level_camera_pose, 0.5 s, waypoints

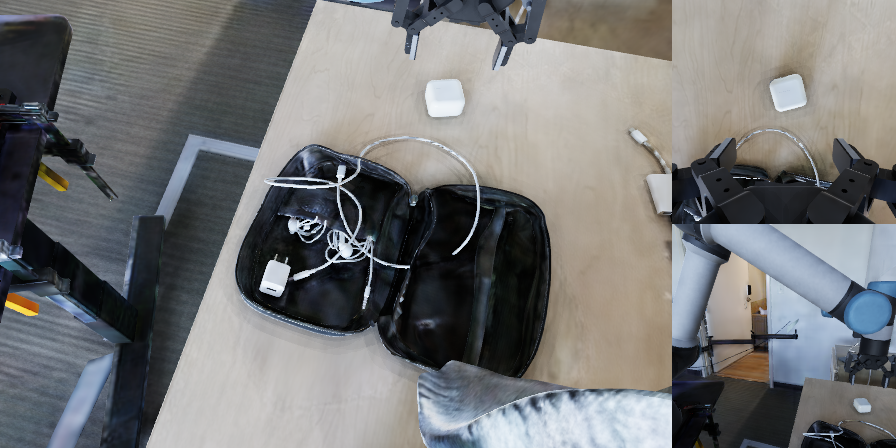R 130 429 427, 0 100 0, 98 0 -18, 85. Camera 554, 0 89 45, 100 0 0
R533607357500600500598500482085

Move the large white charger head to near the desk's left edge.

R539621363499600500600501510085
